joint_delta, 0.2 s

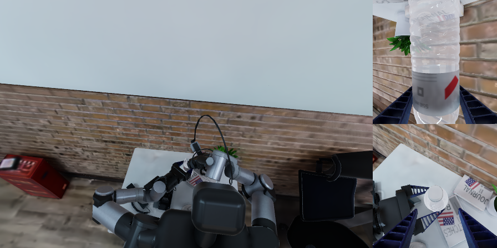R joints -76 -28 35 -116 -50 101 -44, 422 50 344, 55 38 -75, 57 -82 0, 66. L joints -38 66 -66 -122 143 -33 -10, 454 76 215, 78 -54 -32, 57 82 0, 65. Camera -109 65 1265, 65 4 -76, 10 -100 3

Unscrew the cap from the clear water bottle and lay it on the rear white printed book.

R499502502504502500500499 L498499500501498502501460
